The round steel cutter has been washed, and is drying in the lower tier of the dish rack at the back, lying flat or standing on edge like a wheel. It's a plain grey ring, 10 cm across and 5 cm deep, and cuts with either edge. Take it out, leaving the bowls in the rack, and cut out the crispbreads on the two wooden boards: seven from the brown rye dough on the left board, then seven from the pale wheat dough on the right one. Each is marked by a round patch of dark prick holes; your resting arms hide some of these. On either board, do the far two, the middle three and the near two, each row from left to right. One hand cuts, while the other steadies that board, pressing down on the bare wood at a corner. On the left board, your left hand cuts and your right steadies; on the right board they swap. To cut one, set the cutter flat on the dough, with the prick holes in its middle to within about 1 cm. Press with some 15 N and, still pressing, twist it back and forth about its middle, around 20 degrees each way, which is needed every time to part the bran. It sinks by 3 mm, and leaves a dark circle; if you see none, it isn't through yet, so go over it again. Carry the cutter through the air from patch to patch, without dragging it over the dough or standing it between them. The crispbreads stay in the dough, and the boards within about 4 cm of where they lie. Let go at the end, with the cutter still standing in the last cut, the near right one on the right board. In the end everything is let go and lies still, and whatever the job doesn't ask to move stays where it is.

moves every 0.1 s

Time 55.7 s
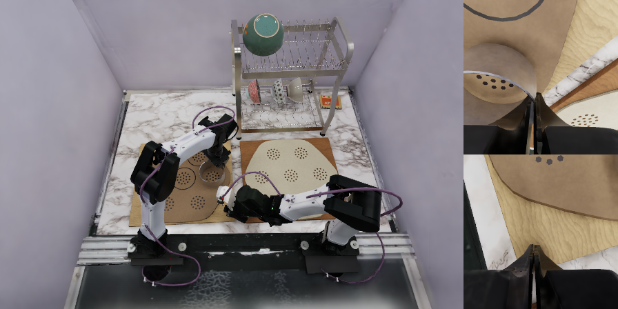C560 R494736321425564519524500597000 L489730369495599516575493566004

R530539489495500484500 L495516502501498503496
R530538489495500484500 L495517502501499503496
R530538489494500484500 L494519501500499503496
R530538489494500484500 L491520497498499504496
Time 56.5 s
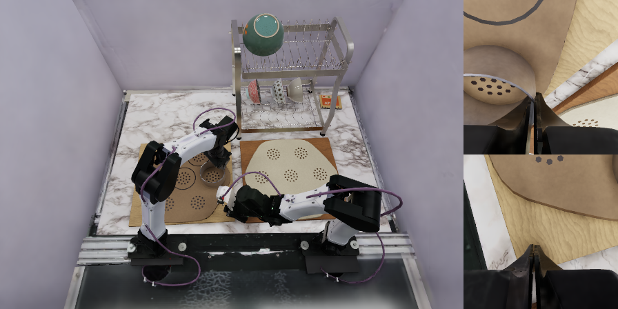C560 R494736321425564519524500597000 L489732370495598519575492566005

R530538489494500484500 L484526484491499507496
R530539489494500484500 L482527482490499508496
R530539489495500484500 L482528481490499508496
R530539489495500484500 L482527481490499508496
R530538489494500484500 L482527481490499508496
R530538489494500484500 L482527481490499507496
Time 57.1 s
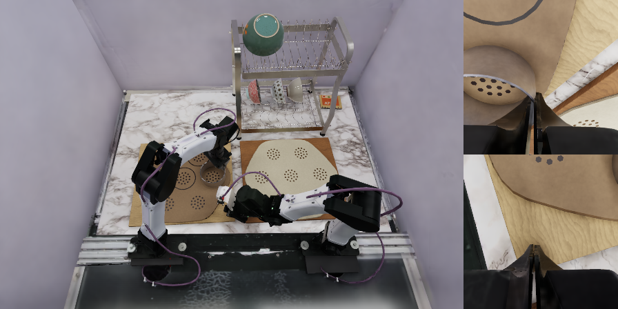C560 R494736321425564519524500597000 L489732370494598519575492566005

R530539489494500484500 L482527481489499507496
R530539489495500484500 L482527481489499507496
R530539489495500484500 L482527481489499508496
R530538489494500484500 L482527481489499508496
R530539489494500484500 L482527481489499508496
R530539489494500484500 L484530479488506508496
R530538489495500484500 L486533476487514509496
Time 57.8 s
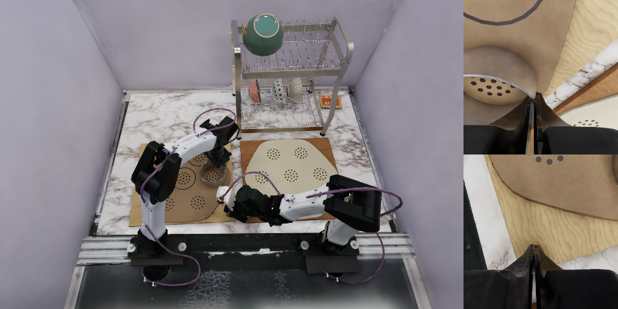C560 R494736321425564519524500597000 L489732370495598519575491565005

R530539489495500484500 L487533473487521509496
R530538489494500484500 L488534471487527509496
R530539489494500484500 L487536467486530509496
R530539489494500484500 L485538465485532509496
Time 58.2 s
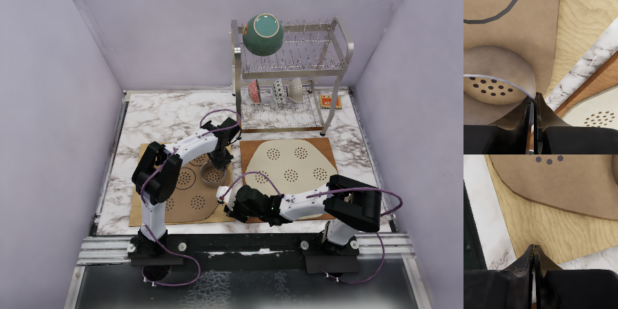C560 R494736321425564519524500597000 L491732368498598520587492549005

R530538489494500484500 L482540464485517509496
R530538489495500484500 L479540464485502508496
R530539489495500484500 L477540470485488508496
R530539489494500484500 L476539475486480509496
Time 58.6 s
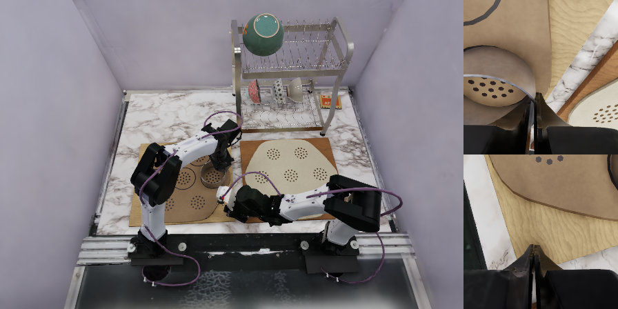C560 R494736321425564519524500597000 L491733367500598521589490544005

R530539489494500484500 L474539477485474510496
R530538489495500484500 L474539478485471510496
R530538489495500484500 L473539478485469510495
R530538489494500484500 L472541477484469511495
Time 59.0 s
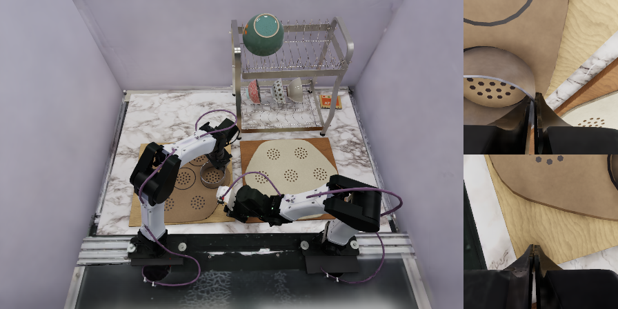C560 R494736321425564519524500597000 L489733369496598522577489563005

R530538489494500484500 L472541477484468511495
R530539489494500484500 L472541477484468510495
R530539489495500484500 L472541477484468510495
R530538489495500484500 L473540477485468509495
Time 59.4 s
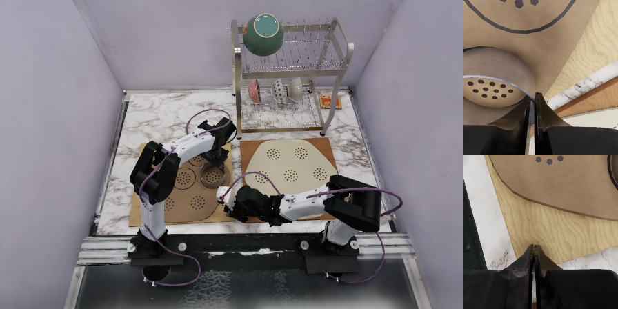C560 R494736321425564519524500597000 L487733372490597520557489581005

R530539489494500484500 L475540475483484511495
R530538489494500484500 L477540474481499512495
R530538489495500484500 L482540471481512511495
R530539489494500484500 L485541469481520510495
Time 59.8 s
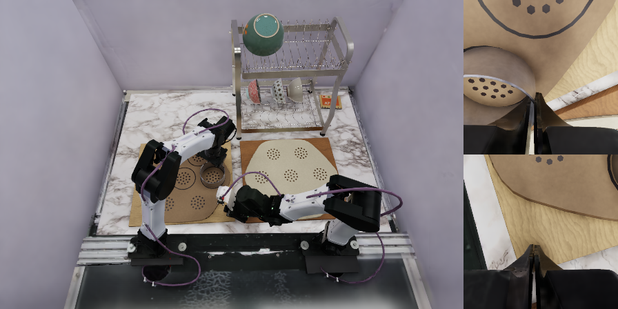C560 R494736321425564519524500597000 L486733372488598517553491584005

R530538489494500484500 L487540467482526509496
R530538489495500484500 L488540466482529509496
R530538489495500484500 L490529473487523507496
R530539489494500484500 L493518482491516505496
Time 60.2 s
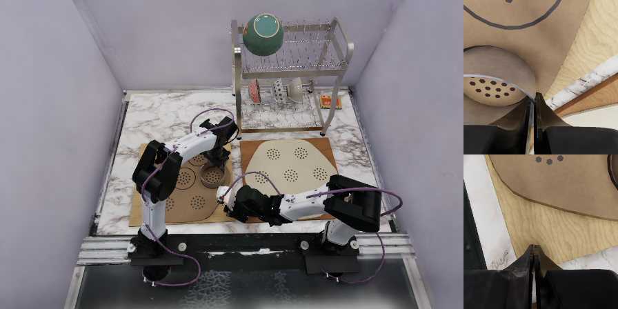C560 R494736321425564519524500597000 L488733370492598518569492572005

R530539489494500484500 L495507490495510502496
R530538489494500484500 L499496497499507499496
R530539489494500484500 L490480492499506499496
R530538489495500484500 L482464487499504500496
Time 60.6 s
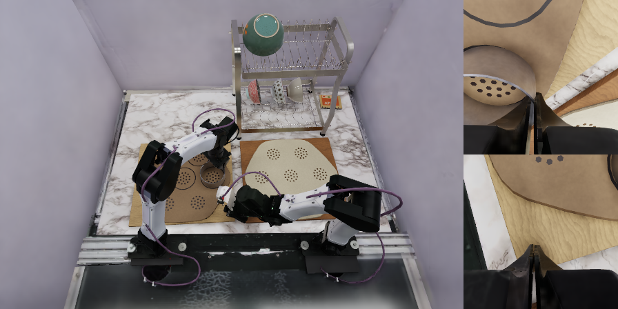C560 R494736321425564519524500597000 L489732369493598518573492568005

R530538489495500484500 L469465479499503500496
R530538489495500484500 L458471474
R530539489494500484500 L450485468498502501496
R530538489494500484500 L461495475496502502496
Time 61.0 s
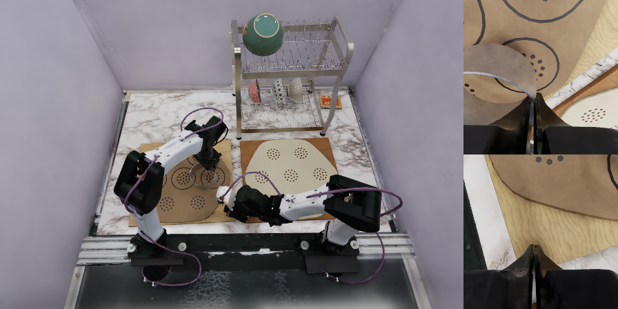C560 R494736321425564519524500597000 L479725363495598519572491569004

R530538489494500484500 L464497477497503502496
R530538489494500484500 L466497478498503501496
R530539489495500484500 L459497473498503500496
R530538489495500484500 L467494480
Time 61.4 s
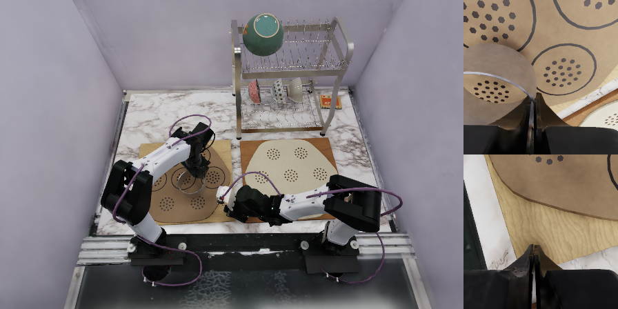C560 R494736321425564519524500597000 L468725356494599516572494569004

R530539489494500484500 L469492483501503499496
R530538489494500484500 L468495481500504500496
R530539489495500484500 L460499474499503501496
R530539489495500484500 L468497480499503501496
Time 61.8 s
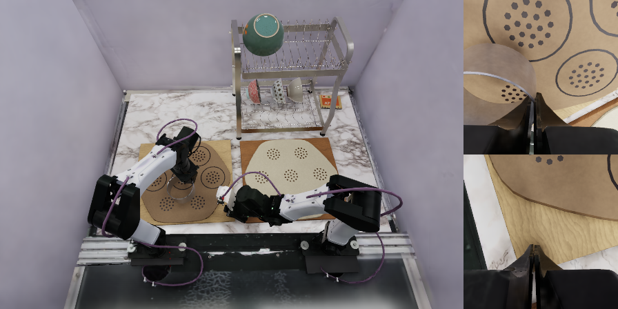C560 R494736321425564519524500597000 L459724350494598516572493569004

R530539489494500484500 L469497480499504500496
R530539489494500484500 L468499478498504500496
R530538489495500484500 L460502471497503500496
R530538489495500484500 L466512475498503501496
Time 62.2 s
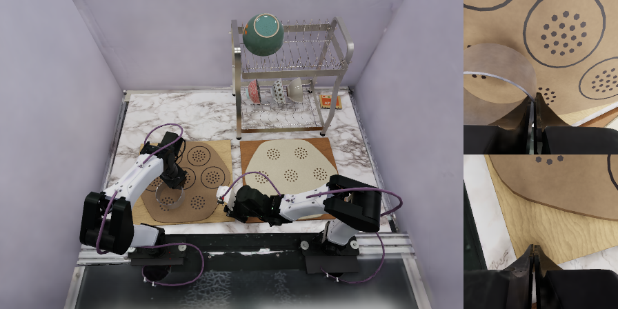C560 R494736321425564519524500597000 L449725345495598517571492570004

R530539489494500484500 L477521481498505501496
R530539489494500484500 L489520488497506501496
R530538489494500484500 L494517496499505500496
R530539489494500484500 L497511503501503500496
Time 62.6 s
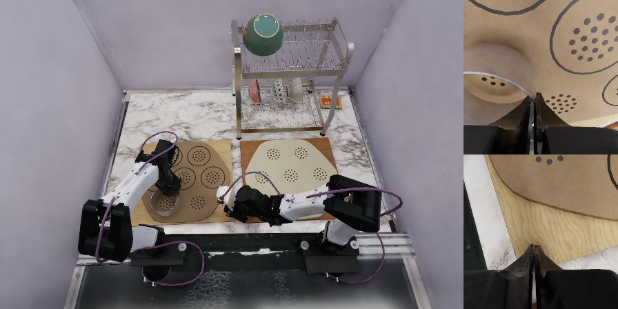C560 R494736321425564519524500597000 L446730340495599515573493568004

R530539489495500484500 L497513503
R530539489495500484500 L497514500
R530539489494500484500 L497515500
R530538489494500484500 L497517500
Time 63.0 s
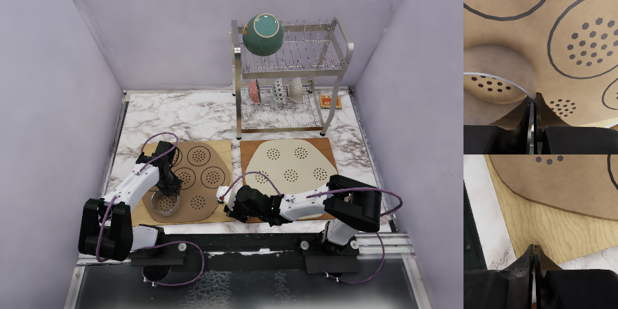C560 R494736321425564519524500597000 L446731341495599517573492568005

R530538489494500484500 L496518495497502501496
R530538489495500484500 L495518490495502501496
R530539489495500484500 L494518486493502501496
R530539489494500484500 L493518483492502502496
R530539489494500484500 L493519481490501502496
R530539489494500484500 L492519478489501502496
R530538489494500484500 L492520475488501502496
R530539489495500484500 L492520475488501502496
R530539489495500484500 L492520475488501502496
R530538489494500484500 L492520475488501502496
R530538489494500484500 L492520475488501502496
R530539489494500484500 L492520475488501502496
R530539489495500484500 L492520475488501502496
R530538489495500484500 L492520475488501502496
R530539489494500484500 L492520475488501502496
R530539489494500484500 L496516479491509503496
R530539489494500484500 L499513483494517503496
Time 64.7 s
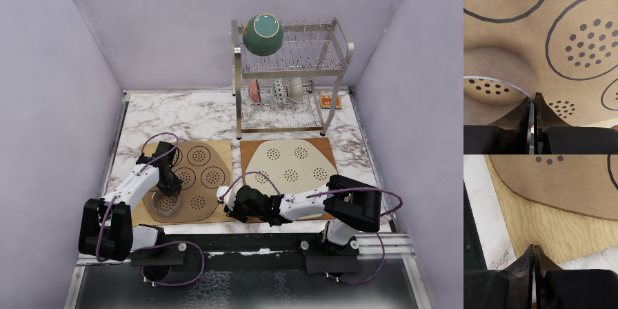C560 R494736321425564519524500597000 L446732341496598517574491567005

R530539489494500484500 L500513480494524503496
R530539489495500484500 L501514478494528502496
R530539489494500484500 L501515474492530502496
R530539489494500484500 L500516471491532502496
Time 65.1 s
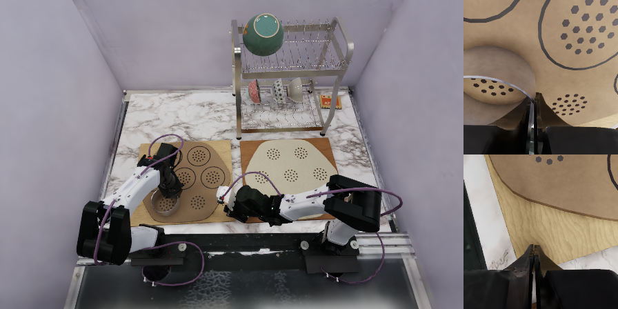C560 R494736321425564519524500597000 L447732339498598519587492549005

R530538489495500484500 L498518470490517500496
R530538489495500484500 L496519470490502499496
R530539489494500484500 L494517475490488499496
R530539489494500484500 L493517478489480500496
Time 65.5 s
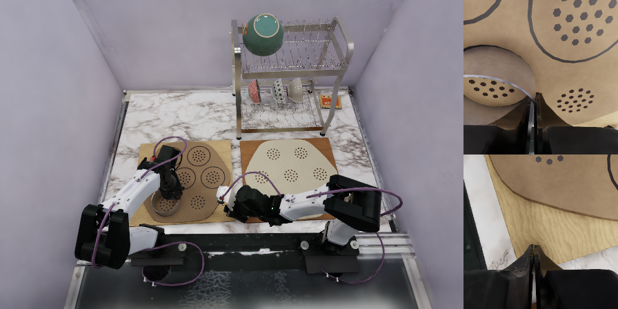C560 R494736321425564519524500597000 L448733338500598521590491543005

R530539489494500484500 L491518481488473500496
R530538489495500484500 L491518482487470500496
R530539489495500484500 L490518482487469500495
R530539489494500484500 L490517482487468500495
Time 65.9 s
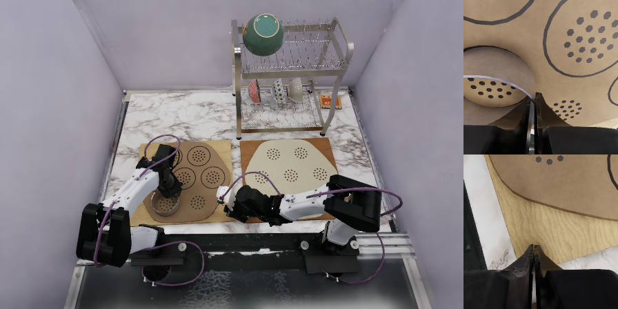C560 R494736321425564519524500597000 L446733341496598521577490563005

R530539489494500484500 L491517482488468500495
R530538489494500484500 L491517482487468500495
R530538489495500484500 L491518482487468499495
R530539489495500484500 L491517482488468499495
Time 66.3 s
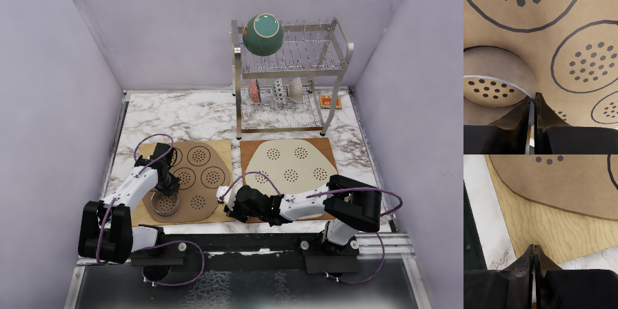C560 R494736321425564519524500597000 L443733343490598520558490581005

R530539489495500484500 L493517481487483500495
R530539489494500484500 L495517480486498502495
R530538489494500484500 L500517477486511501495
R530539489495500484500 L503516475487519501495
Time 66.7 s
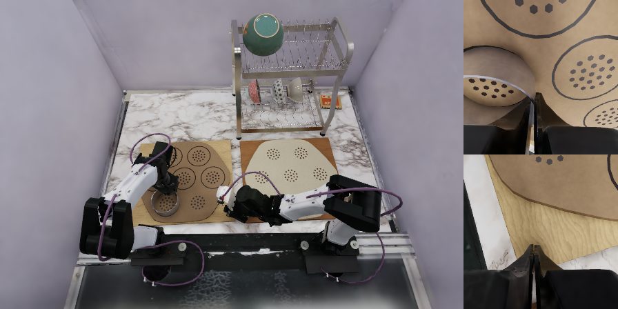C560 R494736321425564519524500597000 L442733343489598517553491584005

R530538489495500484500 L505516473488526501496
R530539489494500484500 L505517471488529501496
R530539489494500484500 L504507481494523500496
R530539489494500484500 L503496492500516498496
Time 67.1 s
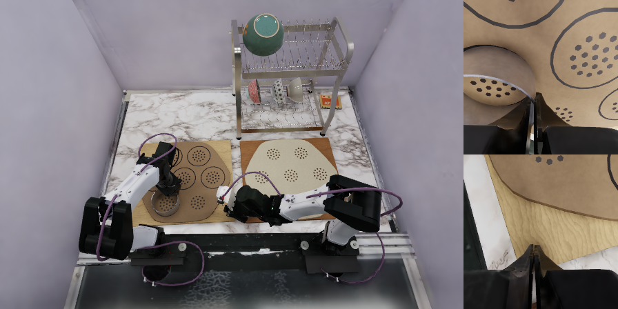C560 R494736321425564519524500597000 L445733342492598518569493572005

R530538489495500484500 L510480495500509498496
R530538489495500484500 L518464497499504498496
R530539489494500484500 L531466501498500499496
R530539489494500484500 L540474504498496499496
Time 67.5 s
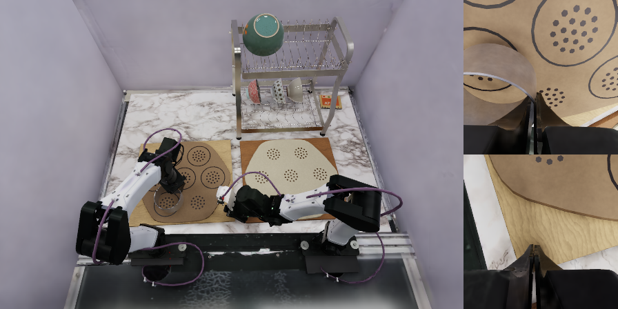C560 R494736321425564519524500597000 L452725343496598520574489567004

R530539489494500484500 L542489500496492500496
R530538489495500484500 L539500497493489501496
R530538489495500484500 L538501502495487502496
R530538489494500484500 L537498507497487502496
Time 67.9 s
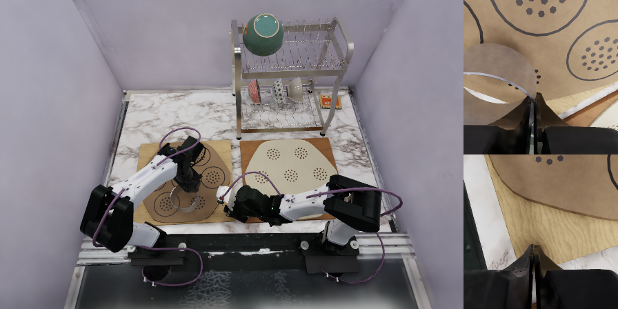C560 R494736321425564519524500597000 L466725342497599515571491570004

R530539489494500484500 L526508507499488503496
R530539489494500484500 L515518505499490503496
R530538489495500484500 L503518503500492503496
R530538489495500484500 L497517504501495503496
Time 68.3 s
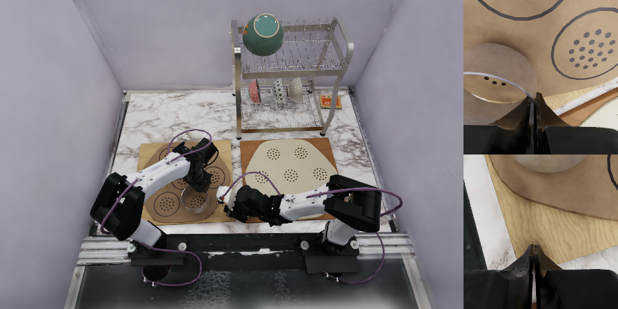C560 R494736321425564519524500597000 L473728343496599513565492575004

R530539489494500484500 L495515503501497503496
R530539489494500484500 L495514503501498503496
R530539489494500484500 L495515502500499504496
R530538489495500484500 L495516501500499504496
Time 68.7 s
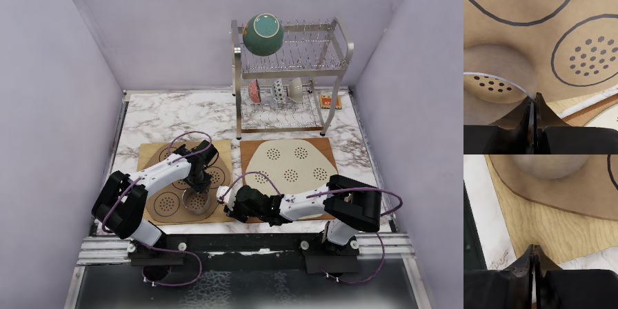C560 R494736321425564519524500597000 L473731343496599514564492576004

R530538489495500484500 L494518501500499504496
R530539489494500484500 L494518501500499504496
R530539489494500484500 L492518498498499504496
R530539489494500484500 L490517495497499505496
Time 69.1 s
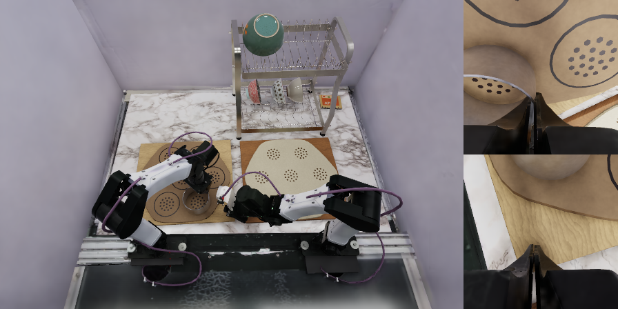C560 R494736321425564519524500597000 L473731344496599515564491576005

R530538489495500484500 L488518492495499506496
R530538489495500484500 L487518489494499506496
R530538489494500484500 L485518487494499507496
R530539489494500484500 L484519486493499508496
R530539489494500484500 L484519486493499508496
R530539489494500484500 L484518486493499508496
R530539489495500484500 L484518486493500508496
R530539489495500484500 L484518486493500508496
R530539489494500484500 L484518486493500508496
R530538489494500484500 L484519486493500508496
R530538489494500484500 L484518486493500508496
R530539489495500484500 L484518486493500508496
R530539489495500484500 L486521484492507508496
R530538489494500484500 L487523481492515509496
R530539489494500484500 L489523479492522509496
R530538489494500484500 L490523477492526509496
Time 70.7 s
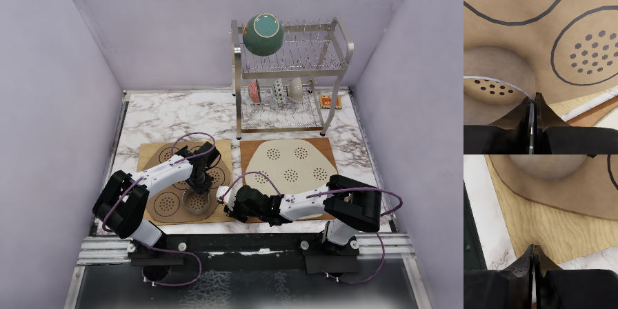C560 R494736321425564519524500597000 L474732343495599516572492569005

R530539489494500484500 L490524475491529508496
R530539489495500484500 L489525474490530507496
R530538489495500484500 L487526473490516506496
R530539489494500484500 L485528473490501505496
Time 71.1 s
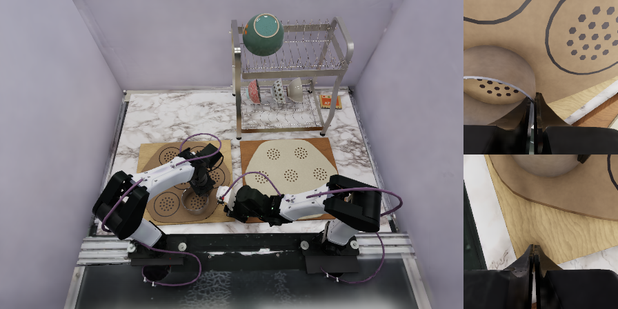C560 R494736321425564519524500597000 L475732341497598517584493554005

R530539489494500484500 L483527478491488505496
R530538489494500484500 L481527481490480506496
R530538489495500484500 L479527484490474507496
R530539489495500484500 L478527485489470507496
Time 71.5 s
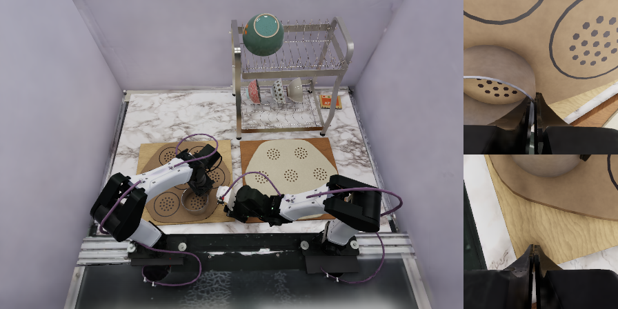C560 R494736321425564519524500597000 L474732342496598518577491563005

R530539489494500484500 L478527486489468507496
R530539489494500484500 L478527486489467507496
R530539489494500484500 L478526486490467507496
R530538489495500484500 L478526486490467506495
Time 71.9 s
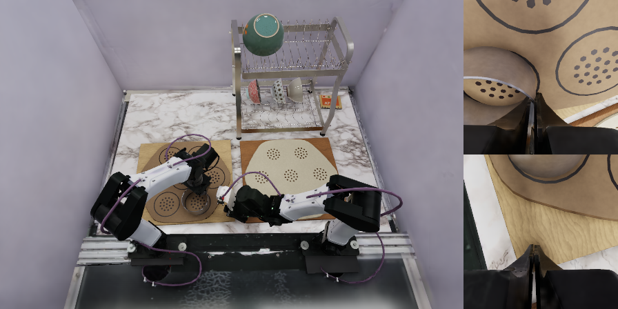C560 R494736321425564519524500597000 L471733343492598517557491582005

R530539489495500484500 L478524485490468506496
R530539489494500484500 L478524486490468506495
R530538489494500484500 L479524485489483507496
R530539489494500484500 L481525484487498508496
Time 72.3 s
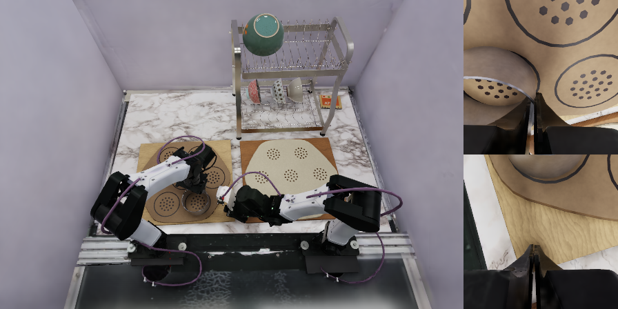C560 R494736321425564519524500597000 L469733344488598514538492592005

R530538489495500484500 L486524482487511508496
R530538489495500484500 L490523481487519507496
R530539489494500484500 L491523479488525506496
R530539489494500484500 L492523478489528507496
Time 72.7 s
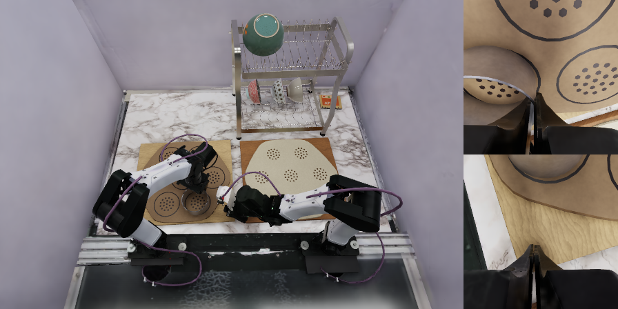C560 R494736321425564519524500597000 L471733344490599513550494586005

R530538489495500484500 L497513487495523503496
R530539489495500484500 L502503495499516500496
R530538489494500484500 L503498501501510498496
R522526492496500488500 L502499501501506498530
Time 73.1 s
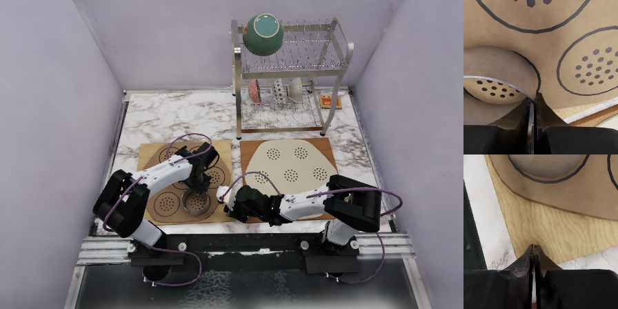C560 R494736321425564519524500597000 L472733343492599514561494579006

R514512495497500492500 L502499501501505499530
R507500497499500496500 L501499501501503499527
R506499497499500497500
R504488502498506495514 L498476498
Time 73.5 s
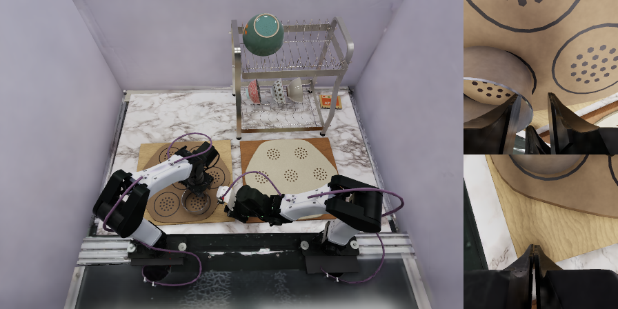C560 R495736321426565518524500597000 L473733344494599515562492578034

R500476507497512494508 L498453498
R500469511496518491512 L487444497501509501500
R502467513495522488500 L477445496502514503500
R509477512493524484511 L459469488500521506491
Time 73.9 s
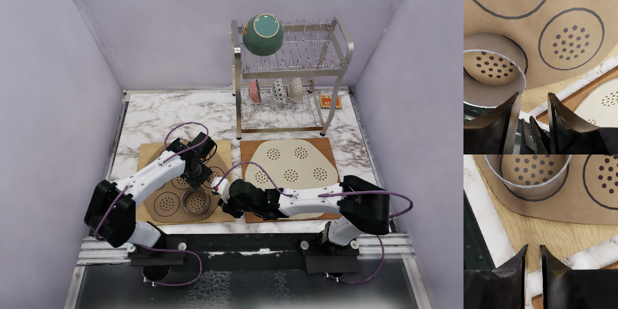C560 R491725324431568526537501593013 L472718346498598521567486573033

R516487511491525480508 L449487485498524510491
R513497511488525478510 L448496488499528510488
R507506512486525478505 L449501487499530510494
R501515512484525477508 L450501488500532510491
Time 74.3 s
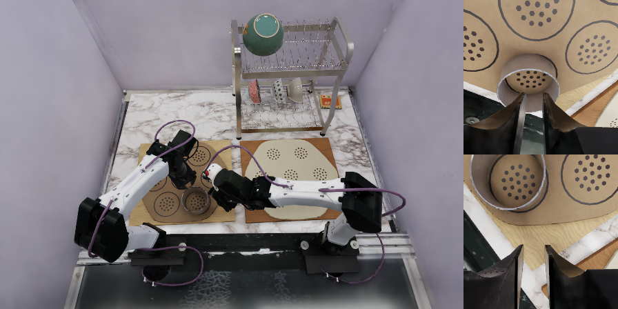C560 R487717329445577532556504583024 L457716344496597523581490558020

R500519513483525477505 L452500490501533509494
R499517513483525478508 L453499491502533508491
R498513515484525479505 L454499493503534507494
R500512514485524480507 L458499495503533506493
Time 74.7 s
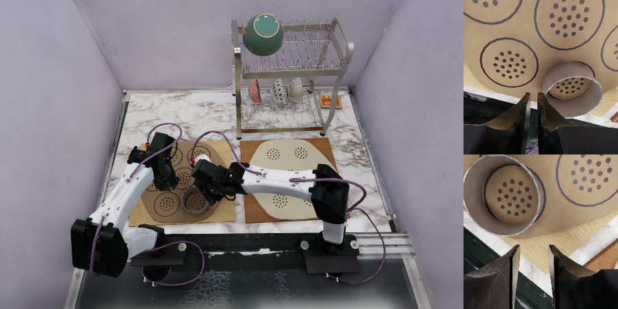C560 R479718333463588529572507569032 L443716341495596526593495536010

R504512511486521481500 L464500498503531505500
R509513507487518482500 L472500499503527505500
R515514503490513484500 L483501501502521503500
R515513501491511486505 L486500501502518502495
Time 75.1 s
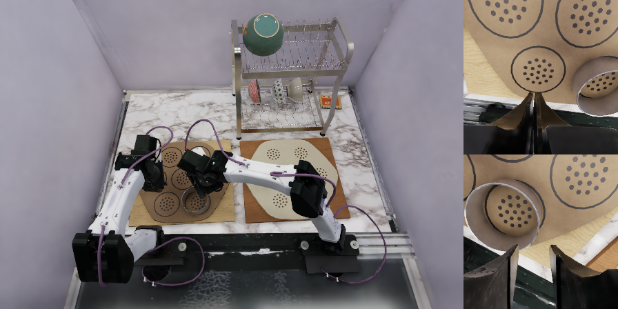C560 R476718337475593526582506557035 L434715340497596528599498515003

R513512500492510487505 L487500502502515502495
R509511501493509488500 L486500501502512501500
R508511502493508489500 L488500501502511501500
R510512501493508489500 L490500501503510501500
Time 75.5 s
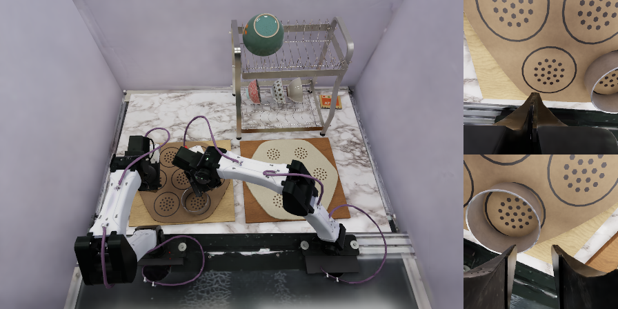C560 R474718338481595523586504551039 L430715339499596529600500506000

R511512501493507489500 L490500502503510501500
R510511501493507490500 L490500502502509501500
R510511500493506491500 L491499502502508500500
R512511499494505491500 L495500503502506500500
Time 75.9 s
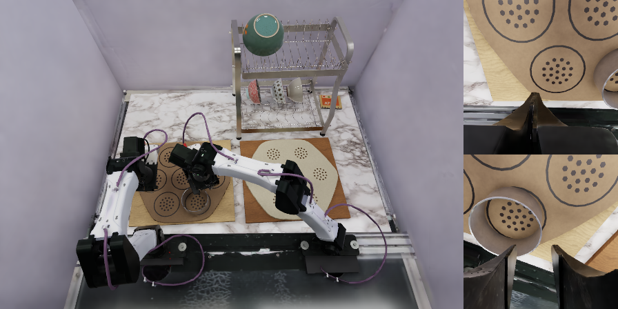C560 R473718339485597521588504547039 L428715339499595530600501499000

R514512498495504492500 L498500503502505499500
R514512497496503492500 L499500503502503499500
R513512497496502493500 L499500503
R512512498496502493500 L499500503
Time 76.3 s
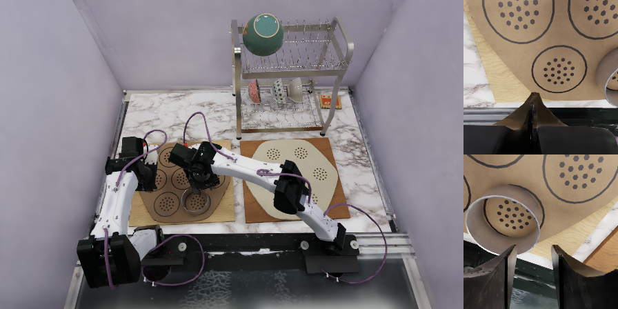C560 R474718339488597520589502545039 L427715339500595531600501497000

R510511498497501494500 L500500502
R507508499498501496500
R503503500
hold
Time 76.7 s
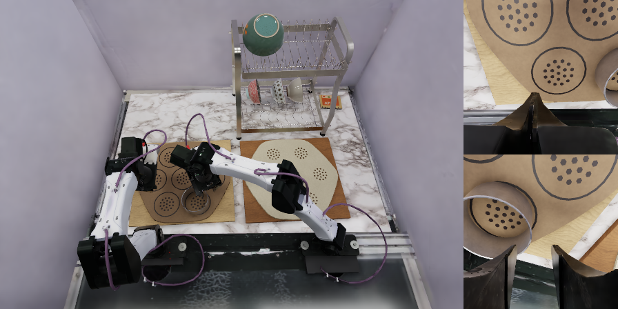C560 R477721339493598517590499544039 L427715340501595532600500496000

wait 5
R497510498
R494521496
R494531496
R493535498
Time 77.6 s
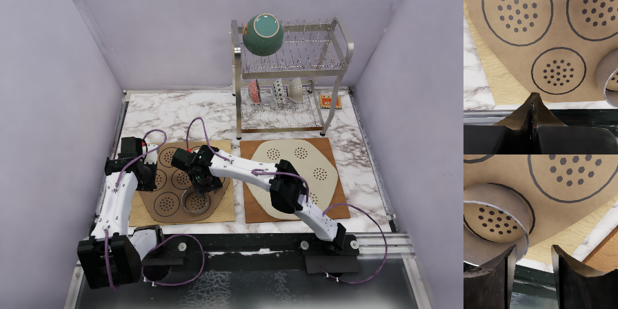C560 R478726338495598516590498544039 L427715340501595532600500496000

R492528500
R491520501502500503500
R490511501502500503493
R492507500501500503493
